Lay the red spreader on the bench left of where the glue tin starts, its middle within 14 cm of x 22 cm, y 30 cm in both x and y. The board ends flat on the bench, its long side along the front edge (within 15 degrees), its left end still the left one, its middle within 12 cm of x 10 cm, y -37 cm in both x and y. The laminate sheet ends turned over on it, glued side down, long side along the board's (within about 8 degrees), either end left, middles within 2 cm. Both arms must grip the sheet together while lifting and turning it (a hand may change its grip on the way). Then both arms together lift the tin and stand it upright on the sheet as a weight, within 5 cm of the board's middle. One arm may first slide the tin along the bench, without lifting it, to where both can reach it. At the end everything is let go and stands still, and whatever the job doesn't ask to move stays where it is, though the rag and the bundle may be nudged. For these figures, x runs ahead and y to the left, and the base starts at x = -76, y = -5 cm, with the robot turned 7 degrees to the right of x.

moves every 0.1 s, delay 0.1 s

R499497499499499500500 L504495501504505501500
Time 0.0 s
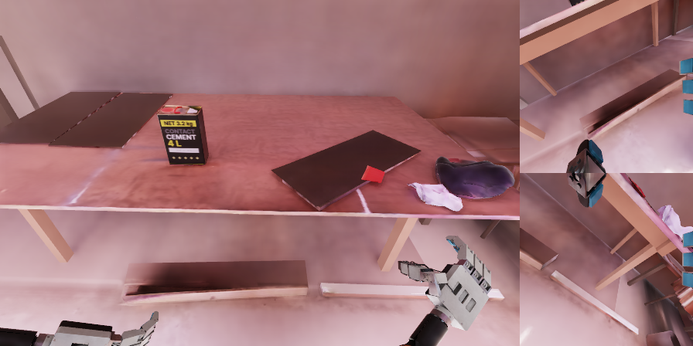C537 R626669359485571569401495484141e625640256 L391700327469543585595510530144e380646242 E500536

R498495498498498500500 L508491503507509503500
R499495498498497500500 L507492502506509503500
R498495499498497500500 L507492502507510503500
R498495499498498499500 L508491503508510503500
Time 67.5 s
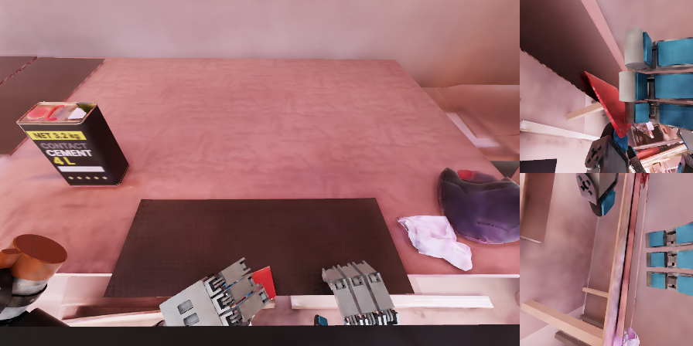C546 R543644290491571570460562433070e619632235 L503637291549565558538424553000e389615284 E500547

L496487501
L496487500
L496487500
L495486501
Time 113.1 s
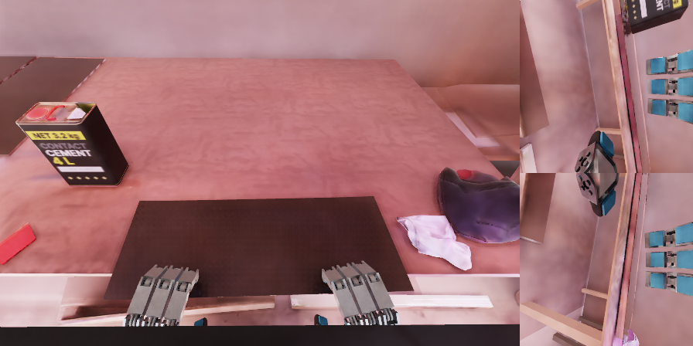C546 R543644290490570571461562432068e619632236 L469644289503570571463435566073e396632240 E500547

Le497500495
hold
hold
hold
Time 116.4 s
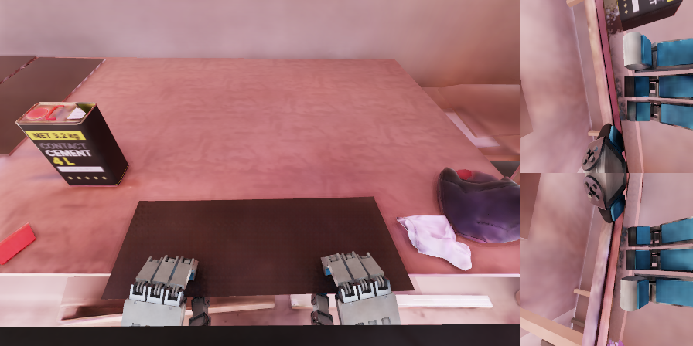C546 R543640304489566574461566435000e620632245 L468640303504566575464431563000e394632246 E500547

hold
hold
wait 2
R500500501499500500514 L499500500501500500514
R500499501499500500511 L499500500501500500511
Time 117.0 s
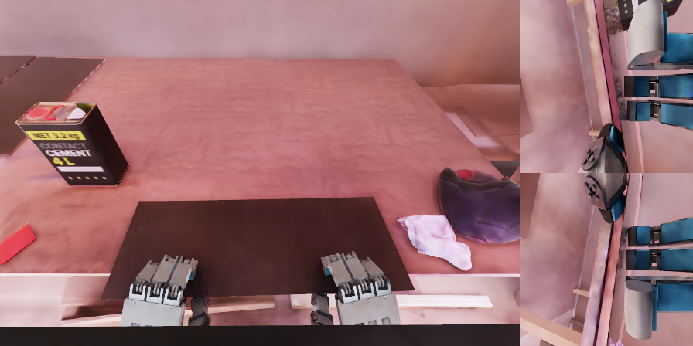C546 R542640304489567574462566435004e620632245 L468640303504566575464431563003e394632246 E500547

R501499501500500500515 L500500500500499500515
R501499501500500500510 L500500500500499500511
R500496500 L500496501
R500493500 L500493501
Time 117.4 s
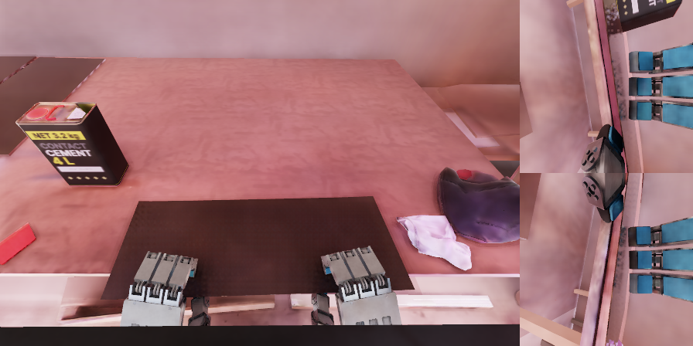C546 R543639305489567574462565435020e621632245 L468639303503566575463431562020e394632246 E500547

R500492501501500500500 L500492500501500500496
R500492501 L500492500
R500491501501500500495 L500492501
R500490502501500500494 L500491501
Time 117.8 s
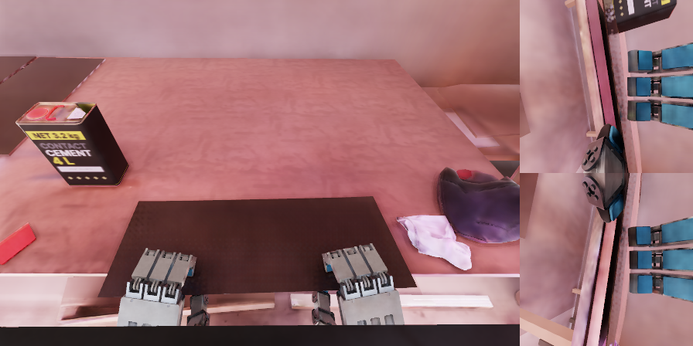C546 R543636305490566574462566436019e622631246 L468636303503565576463430562016e392631247 E500547

R500489502 L500490501501500500496
R500489502 L499489502
R500489502500500500495 L499489502
R500489502500500500495 L500490501
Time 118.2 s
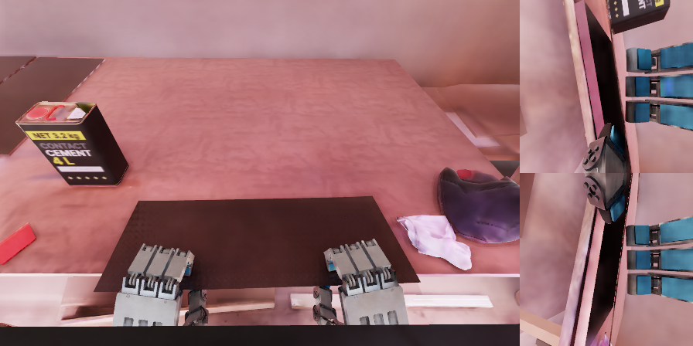C546 R543632306490565575462567436012e624631248 L468631304503565576463430561011e390631248 E500547

R500489502 L500490502
R500488502 L500489502
R500493501 L500494501e499501497
hold
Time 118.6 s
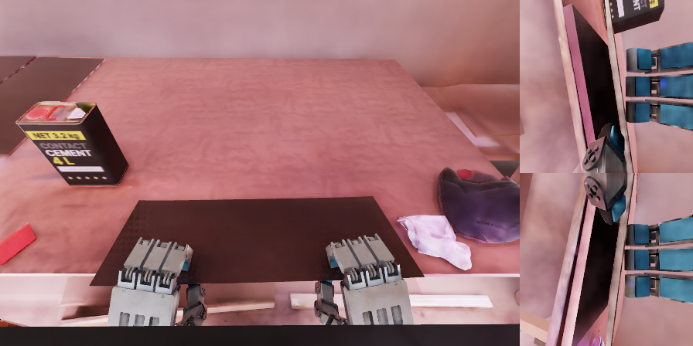C546 R543627306490565575462567436009e625631249 L468627305504565576463430561011e389631249 E500547

hold
hold
hold
R500495502 L500495501500500500496
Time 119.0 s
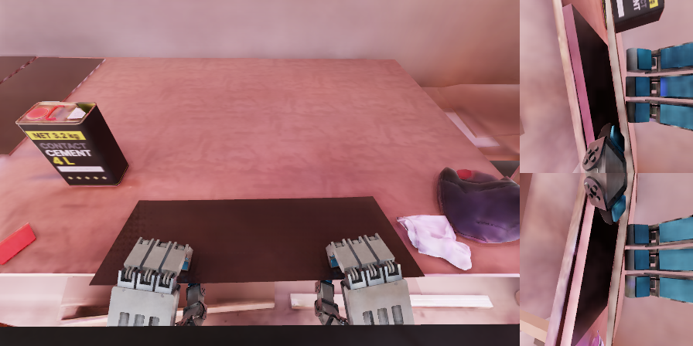C546 R543627306490565575462567436009e625631249 L468627305503565576463430561011e389631248 E500547

R500490503 L500490503
R500489504 L500489504
R500489504 L500489504
R500490503 L500490504
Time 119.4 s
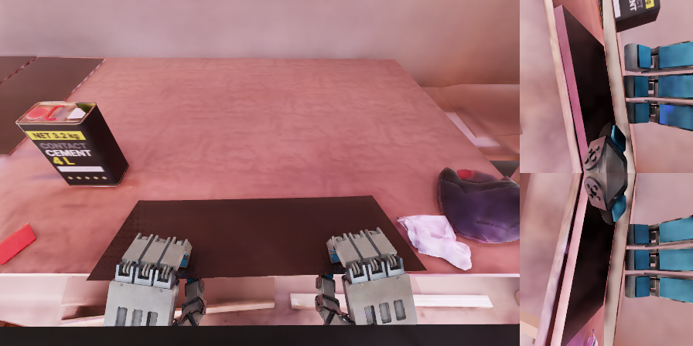C546 R542623308490565575462567436009e626630250 L468623306503565576463430561006e388631250 E500547

R500490503 L500491503
R500493503 L499493502
R500496502 L499496502
R500497501 L500497502
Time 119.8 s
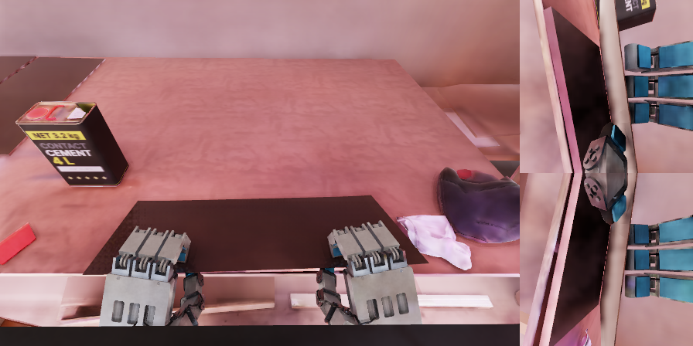C546 R542619309490565575462567436009e627630251 L468619307504565576463430561006e387630251 E500547

R500497502 L500497502
R500497502500500501491 L500497502500499500494
R500497501500500501491 L500497502500499500494
hold
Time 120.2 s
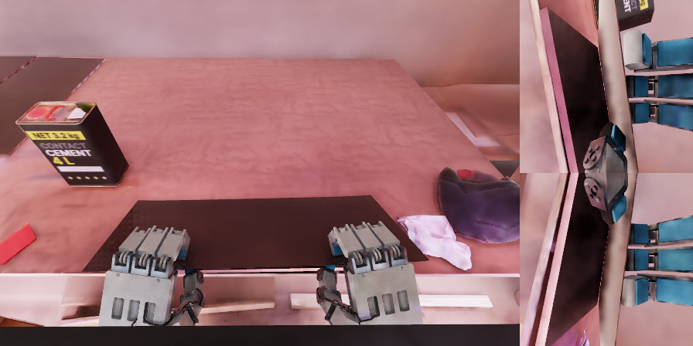C546 R542618309489565575461567436003e627630252 L468618308503565576463430561000e387630251 E500547

hold
hold
hold
R501497506499500500500 L500498505499500500500
R501495511 L501495510498501500500
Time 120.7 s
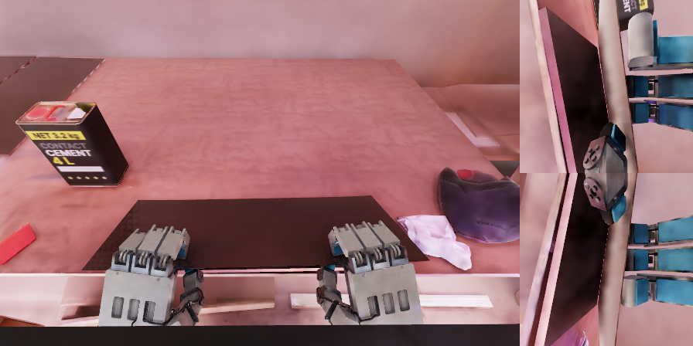C546 R542618310489566575461566436002e627630252 L468618308503565576463430561000e387630252 E500547

R502494511499501500500 L501494512
R502494511498501500500 L501494513499500500500
R501494511 L501494513498500500500
R501493511499500500500 L501494512
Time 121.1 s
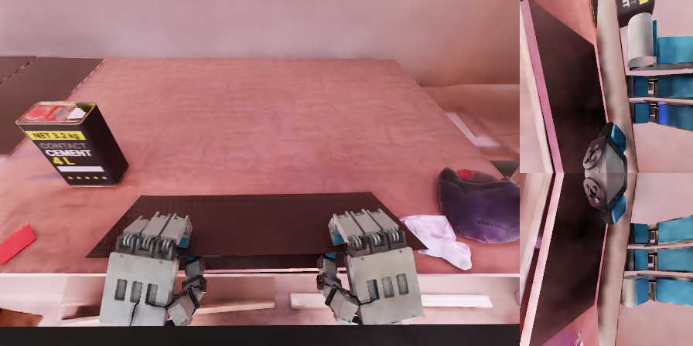C546 R543615315490567573461565435002e628629254 L469615314504567574464432563000e386629255 E500547

R502493512498500499500 L501493512498501500500
R502494511 L501493512
R501496507 L500496508
R501496508498501500500 L500496508498500500500
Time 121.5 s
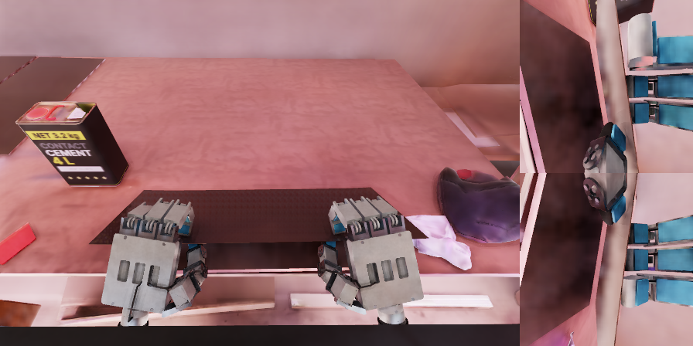C546 R543613320490569572461564433002e629628257 L469613319504569573464433565000e386628259 E500547

R501494511497501500500 L501494511e501495514
R501493511497500500500 L500493512498500499500e501494516
R501493511497500500500 L501492512497500500500
R501493512498500500500 L501493512497500500500
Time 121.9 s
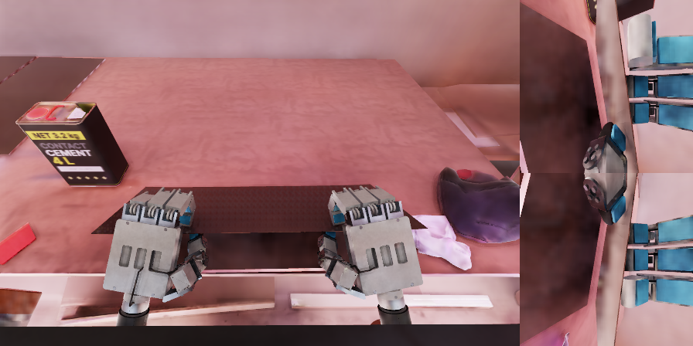C546 R544610324491572569461561431002e629628258 L469611323504572570464436568000e386627263 E500547

R501493512498500500500 L500493512497500499500
R501493512497501500500 L500493512497500500500
R501493511497501500500 L500494512498500500500e500492518
R500495507 L500496508e500492517
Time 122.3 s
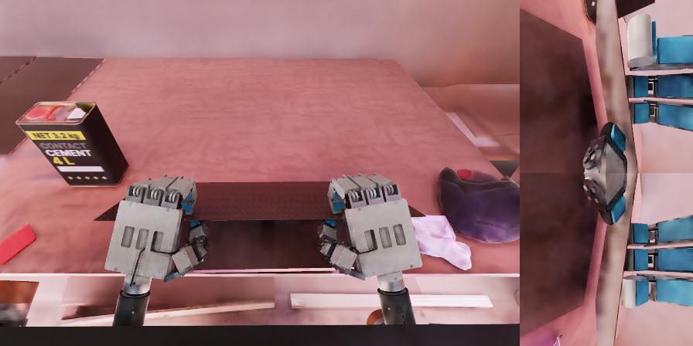C546 R544608329491575565461558428002e629627261 L470608328505575566464439571000e386625267 E500547

R500495508498500501500 L500494508498500500500
R501494511496500500500 L500493511496500500500
R501493512496500500500 L500493512496500500500
R500493512497500500500 L500493512496500500500e504472543
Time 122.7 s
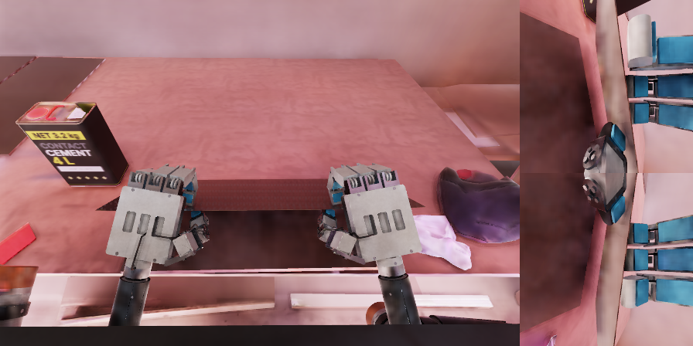C546 R544605333491578562461554426001e628626263 L470606333505578563464443574000e386621274 E500547

R501493512497500500500 L501491512497500500500
R501493512496500501500 L501490512498501500500
R501493512496500500500 L501490512498501500500
R501493511497500500500 L501491512497500501500
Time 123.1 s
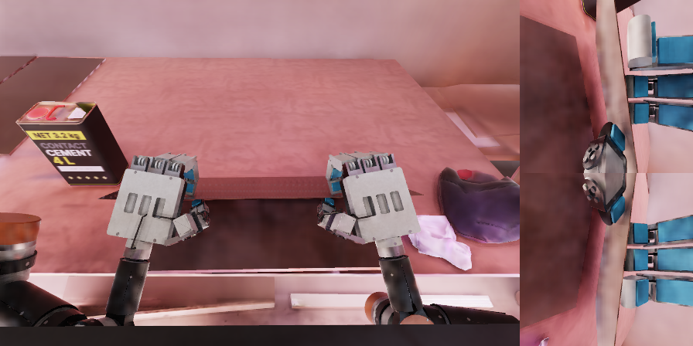C546 R544602339491582556461549422001e627625266 L470603338506582557464448578000e390604293 E500547

R500493511496501500500 L501492512496500500500e511459528
R500494512495501500500e491501502 L500491512496500500500
R500494512495500501500 L500491512496500501500
R501494512495500501500 L501491513496500501500e503471513
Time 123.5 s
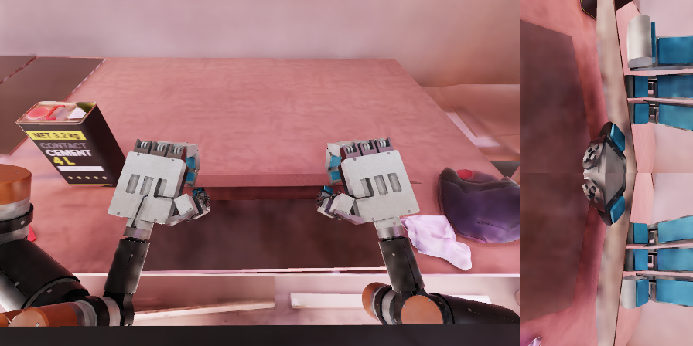C546 R544600344491585551461544419001e625625268 L470601343505586551464454581000e393589303 E500547

R500493513495500500500 L500492513496500500500e499477509
R500494513495500500500 L500493513496500500500
R500494510496500500500 L500494511496500500500
R500495510495500500500 L500494511495500499500
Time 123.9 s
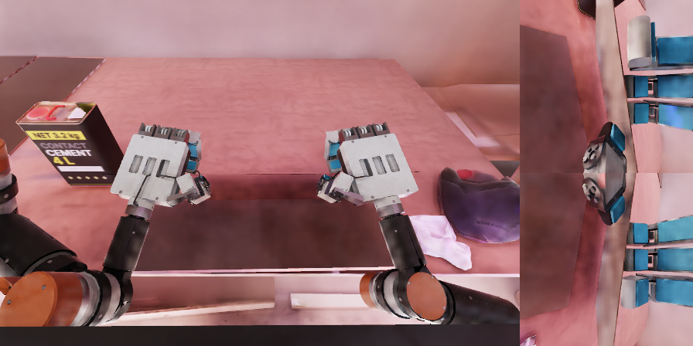C546 R544598349491589544461538416001e622623271 L470598348505589545465460584000e393578307 E500547

R500495512493500501500 L500493513494500500500
R500494512493500501500e487496507 L499493513494499500500
R499493512494500500500e488495509 L499494513494499500500
R499494513493500500500 L500494513493500500500
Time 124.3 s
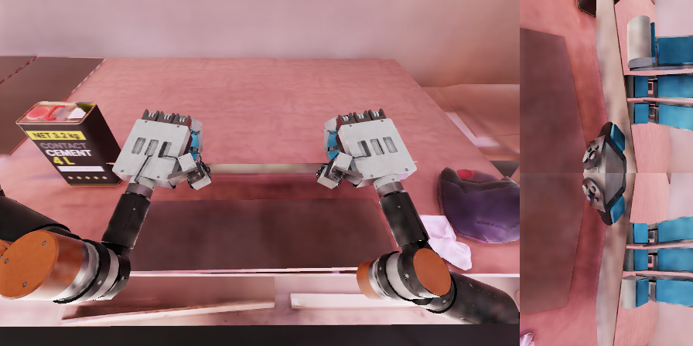C546 R544596354491593535461529413001e617622274 L470596353505593536464468588000e391572309 E500547

R500495509495500500500 L500495510495500499500e490507498
R500494507495500501500 L499494509495500499500e491511498
R499493509492500501500 L499495509491500499500
R499491508491500500500 L500492508491499500500
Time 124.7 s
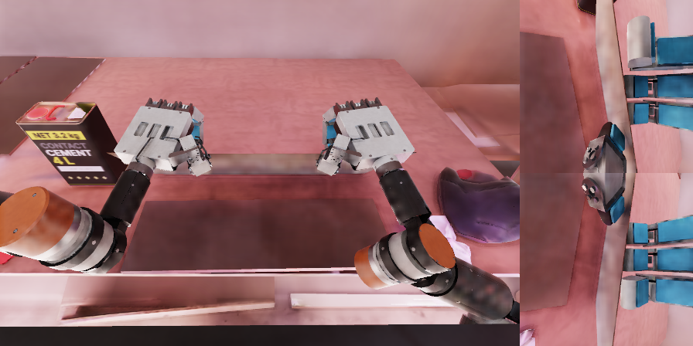C546 R544594359491597524461518410001e613617281 L470594358505597524465479591000e387572309 E500547

R500491505491500500500e495480524 L500491506491499500500e498504499
R499490501491500501500e497478524 L500490502491500499500e498510498
R500489500492500500500 L500492499490500498500
R499489497492500500500 L500491497491500499500
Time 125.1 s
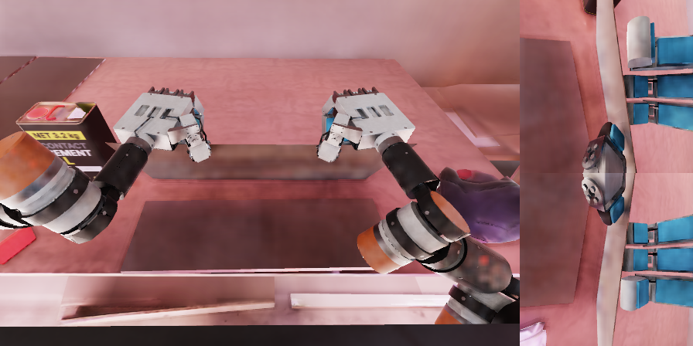C546 R544591360492599511460506408000e609610289 L470591359505599511464491593000e386572309 E500547

R499490494491500500500 L500490495491500500500e506505500
R499490491491500501500e494478517 L500490492491500500500e509510500
R499490490491500501500e495477517 L501493489490500499500
R500488491492499499500 L500491490490500500500
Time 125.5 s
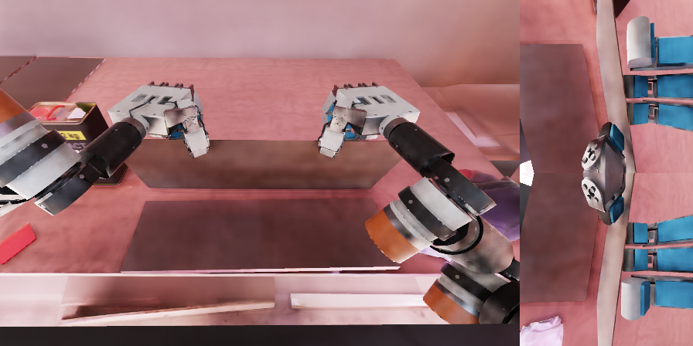C546 R544587357491600496460492409000e605602295 L470587356505600497465505593000e389572309 E500547

R499490490492499500500 L500491491491500500500e512503500
R499492489491500501500 L500492490491500499500e515509499
R499493489490500500500 L501494489490499499500
R499494490491500500500e497478511 L500494491491499500500
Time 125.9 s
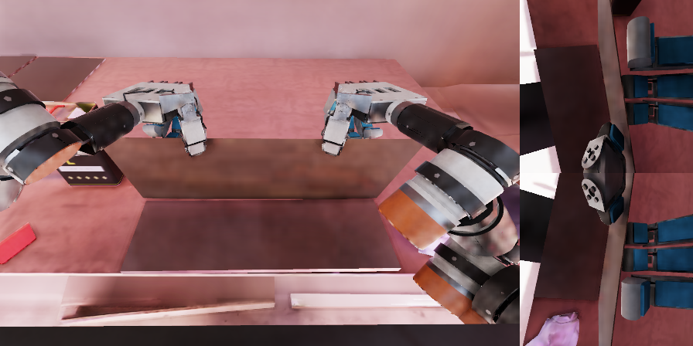C546 R544584352491598481461479410000e601594299 L470584351505598482464519592000e393571310 E500547

R499494491492500500500e501480511 L500495492492500500500e512503500
R500496496496500499500 L501497495496500499500e512510498
R500498496496500500500 L501499494495500499500
R500498493494500500500 L500498493493500500500
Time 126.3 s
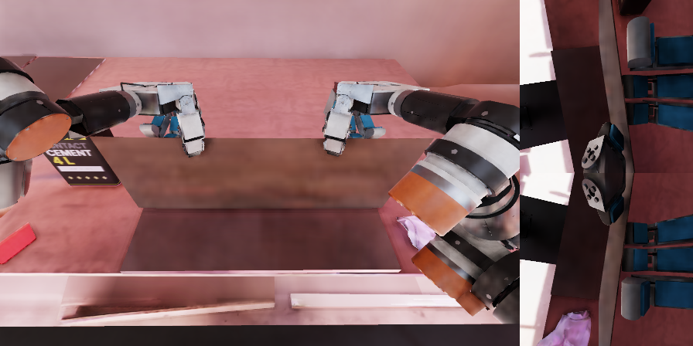C546 R544582349492595471461470413000e599587302 L470582348505596472464528589000e398571310 E500547

R499497493494500500500 L501497494494500500500
R499498494494500501500 L500498494495500500500e511505497
R500497495495500500500 L500497494495500500500e511505497
R499498495495500500500 L501499494495500499500
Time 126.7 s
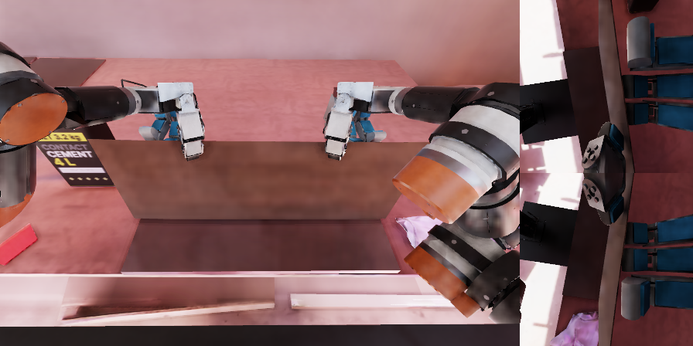C547 R539593345492592462460462417000e590596301 L465593344505592462464537586000e396582309 E500547

R500497496496500500500 L500498496496500500500
R500498496497500500500 L500498497496500500500
R500499496496500500500 L500499496497500500500
R500499497497500500500 L500498496497500500500e505501498
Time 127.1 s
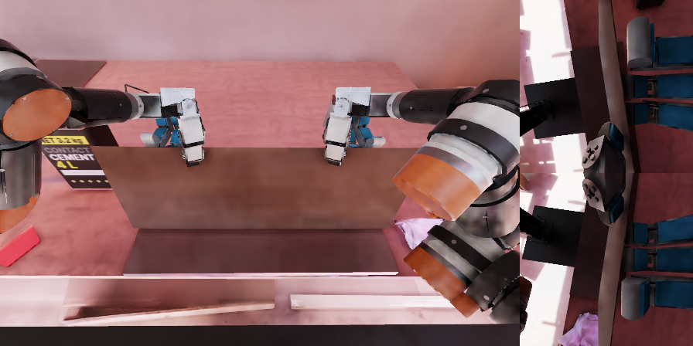C548 R540588347492590457461457418000e591589305 L465589346505590457464542583000e398577311 E500547

R500499497497500500500 L500499497497500500500e506501498
R500499497 L501500497497500499500
R500498498498500500500 L500498498
R500499498497500500500 L500499498498500500500
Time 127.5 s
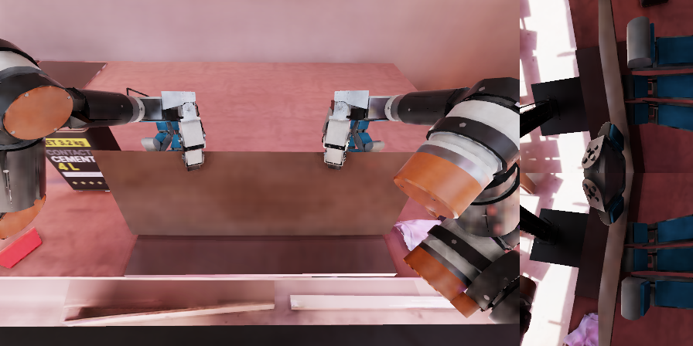C547 R542592342492588453461454420000e593591302 L468592341506588453464545582000e402580307 E500547

R500499498 L500499498497500500500
R499499498498500500500 L500499498
R500500497 L500499498498500500500
R500499498498501500500 L500499497
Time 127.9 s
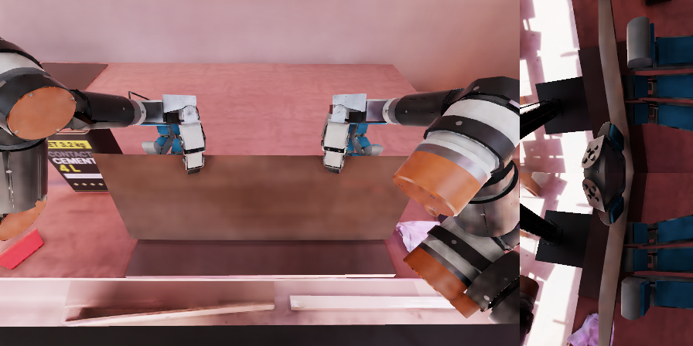C547 R542593341492586450461451422000e593591302 L468593340506586450464548580000e402581307 E500547

R500499498497500500500 L500499498498500500500
R500499498 L500499498
R500498498498500500500 L500499498498500500500
R500499498 L500500498497500500500
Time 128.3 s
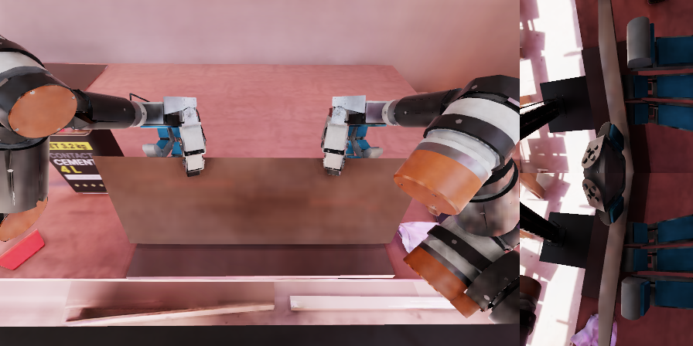C547 R544595344492585447461449424000e595591306 L470595344506585448464550579000e404582311 E500547

R500499498498500500500 L500498498
hold
hold
hold
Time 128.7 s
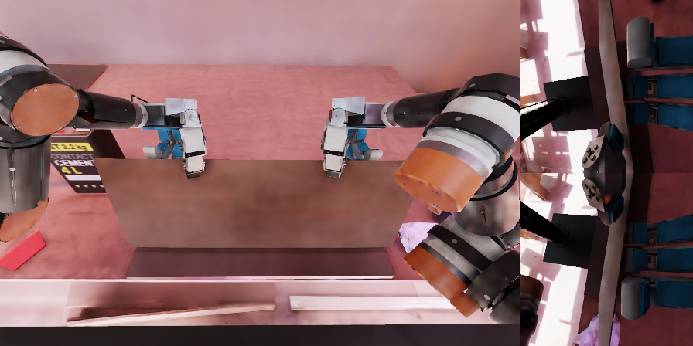C547 R544595344492583445461447425000e595592306 L470596343506584446464552578000e404582311 E500547

hold
R499503500 L499503500
R498507500500501500500 L498507501
R498508500 L498508501
R499508500e514500504 L498508501
R499505500500501500514e516496506 L499505501499500500514
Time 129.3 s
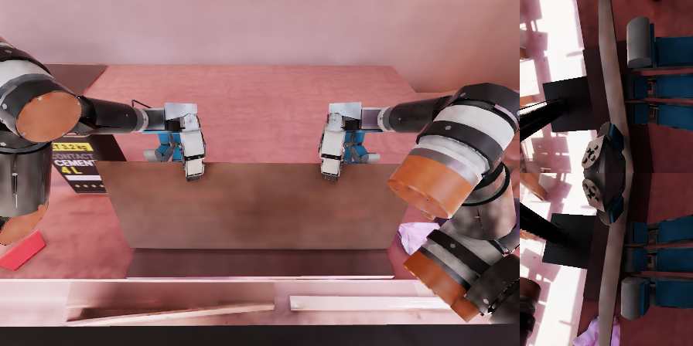C547 R543599344491583445461447425000e596593305 L469599343505584446464552578000e403584311 E500547

R502501502501501499512 L500501501499500500512
R501502498502500500509 L500502498502500500509
R500505495504500500500 L500505494505500500500
R500506497504500500500 L500506497504500501500
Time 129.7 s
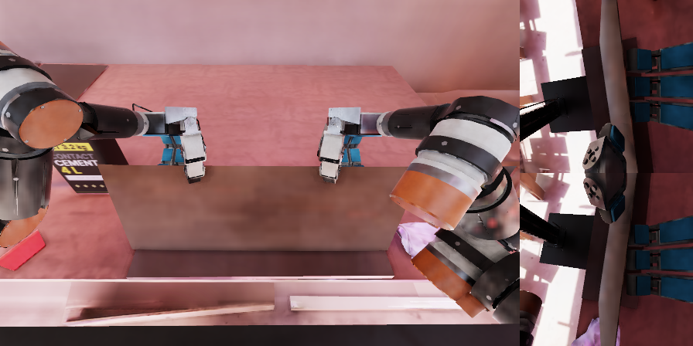C547 R543600343491585448460449424013e600593306 L469600343506585448464550579013e402585310 E500547

R500505500503500500500e509502501 L500505501502500501500
R500503503e509498503 L500503502502500500500
R501501505 L500502503
R500502508501500500500 L500503508
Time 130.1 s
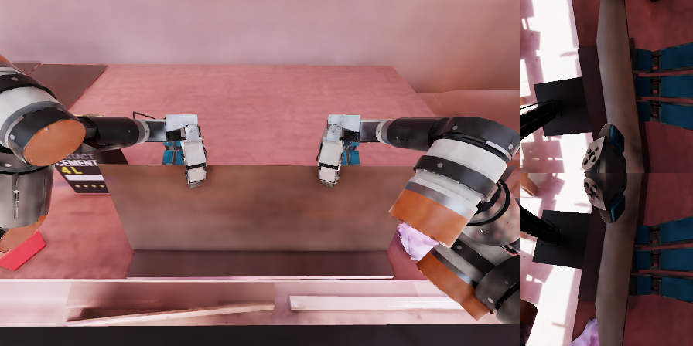C547 R543602344491587451460452422014e602595306 L469602343505587451464547580014e401587310 E500547

R500504511502500500500 L500504512502500500500
R500505512 L499504512e492500501
R500505512502500500500 L499505512501500500500e493499501
R501505512 L499505513502500500500
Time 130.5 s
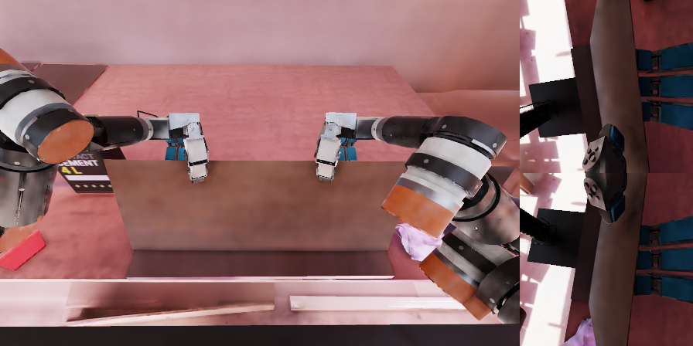C547 R543603349491588453460454421014e604596306 L469604348506588453464545582014e399588310 E500547

R501505513501500500500 L500505512
R500503509 L500503508501500501500
R500504508501500500500 L499504508
R500506511 L500506511501500500500
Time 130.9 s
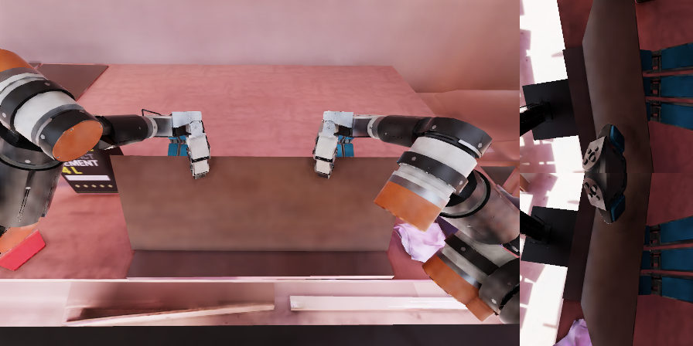C547 R543605353491589455460456420014e606597305 L469606353505589455464543582014e398589309 E500547

R501506511501500500500 L500507511502500500500
R501506511 L500507511
R500507512501500500500 L499507511
R500507512502500500500 L499506511501500500500
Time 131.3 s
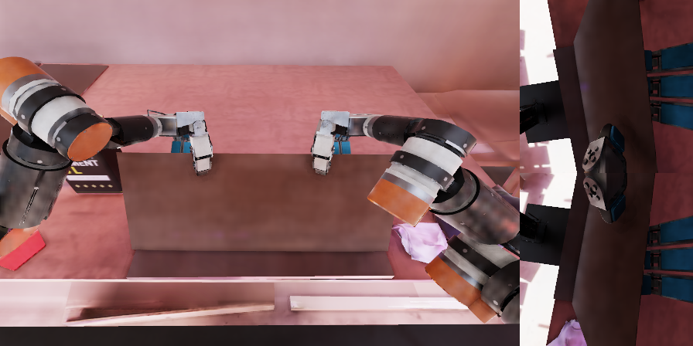C547 R543608358491590457460457419014e607598305 L469608358505590457464542583014e397591309 E500547

R501505508 L500504508
R501504505500500500496 L500505505500500500496
R500505505 L500506505
R500506505 L500506505
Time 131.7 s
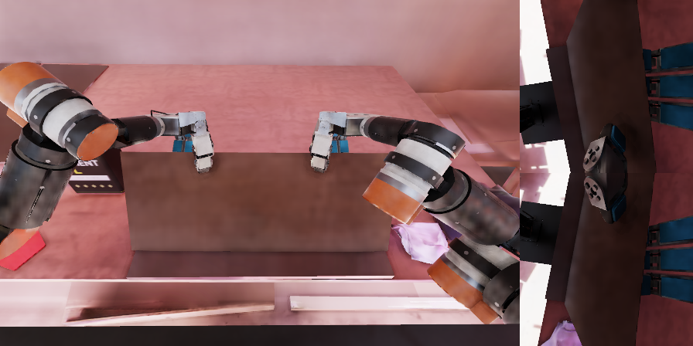C547 R543610362491590458460458418011e608599305 L469611362505591458464541584010e397592308 E500547

R500507505 L500506505
R500508504499501500500 L499508504
R500508503498501500500 L499509503498500500500
R500509504497500500500 L500510504497500500500
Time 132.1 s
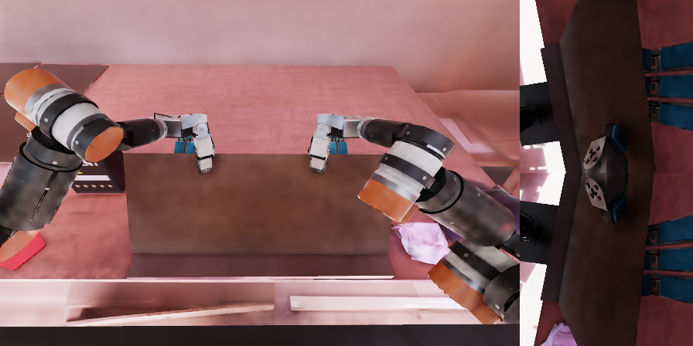C547 R543614364491590457460457419010e609600304 L469614364505590457464542584010e397593308 E500547

R500511506496500500500 L500511506497500500500
R500511507497500500500 L500512507496500500500
R500511507497500500500 L500511507496500500500
R500511507496500500500 L500511506496500500500
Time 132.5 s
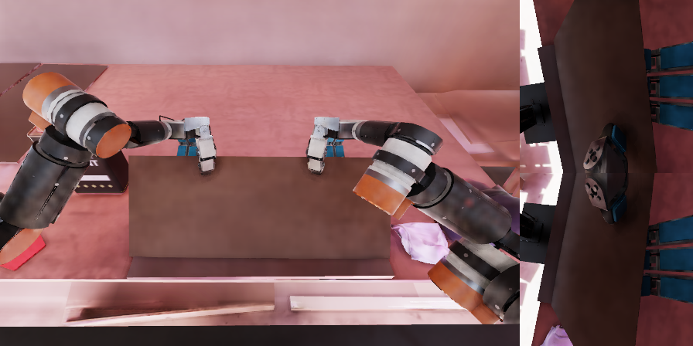C547 R543619367491588453460454421010e609600304 L469619366505588453464546581010e397594307 E500547

R500509506497500500500 L500510505497500500500
R500510506497500500500 L500510506497500500500
R500511506496500500500 L500511506496500500500
R500511506496500500500 L500511506496500500500
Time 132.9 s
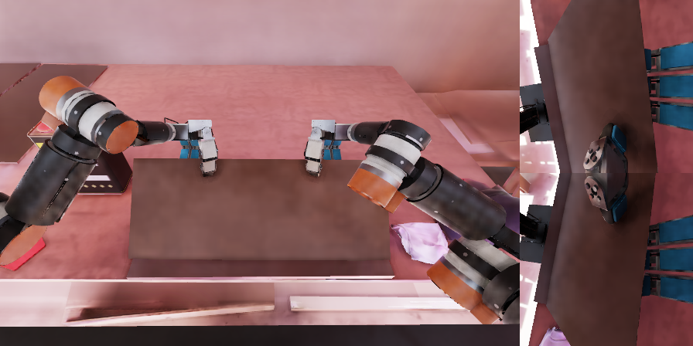C547 R543624370491585448460449424010e608599304 L469624369505585448464550579010e398594307 E500547

R500511507497500500500 L500511507497500500500e500493503
R500507505498500500500 L501508505498500500500e498493503
R500508503497500500500 L499509503497500501500
R500512503496501500500 L500512502496499500500
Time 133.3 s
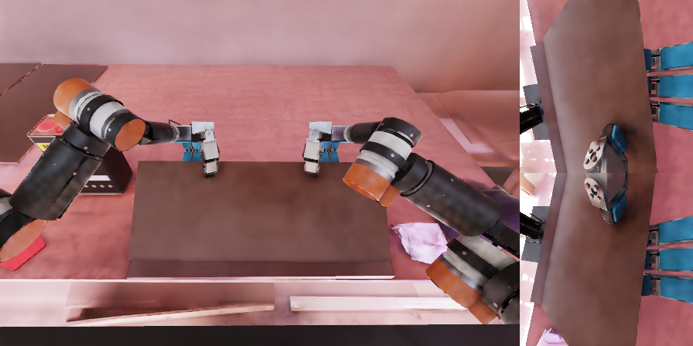C547 R543628372491583444460446426011e607598305 L469629372505583444464554576010e399593308 E500547

R500509502 L500508501
R500508499498500499500e502496502 L500509499498500501500
R500512497496501499500e501496502 L500512498496499501500
R501509498497501499500 L500509497497499501500
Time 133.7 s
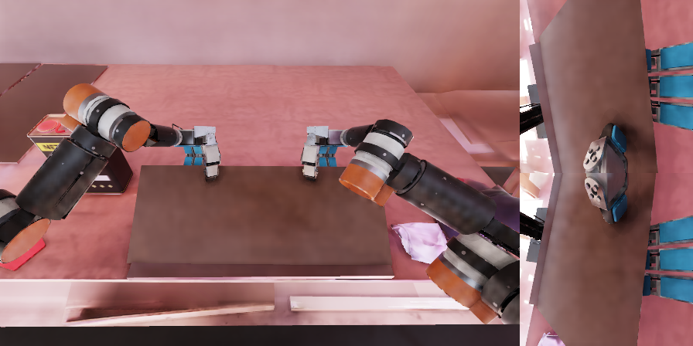C547 R543633372491580440459443429011e607598305 L469633372505580440463557573011e400593308 E500547

R500508496498501499500 L500508496498500501500
R499510494498501499500 L500511494497499501500e498498500
R500511493497501499500 L500512493497499501500e499498500
R500512493497501499500 L499511493498499502500
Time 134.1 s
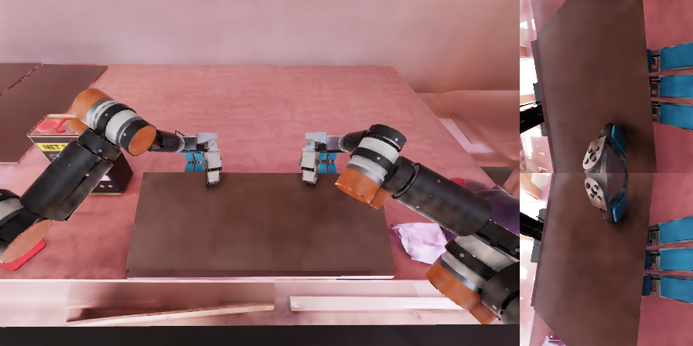C547 R543637370492578438456441432011e606599304 L469638370505578437461560570011e401593307 E500547

R500509495498501499500 L500509494
R500509494498502499500 L500509494498499501500
R500511493498502499500 L499511493497498502500
R500511493498501498500 L500511493498499502500
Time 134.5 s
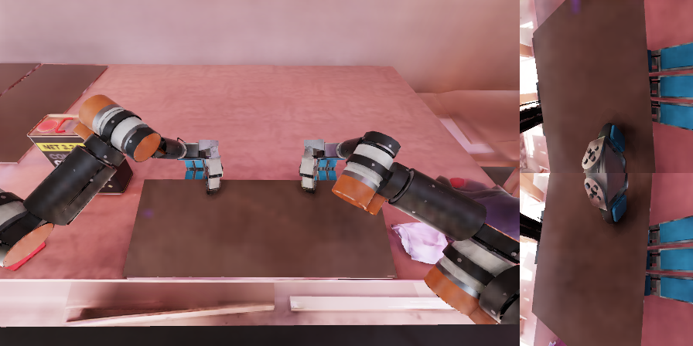C547 R544643367491575435454439436012e605600303 L469643367505575434458561567012e402594307 E500547

R499511493498501498500e500499500 L500511493498499502500
R499511493498502498500e501499500 L499512493498498503500
R501511493498502498500 L500512493498499502500
R500511493497501498500 L499512492498499502500
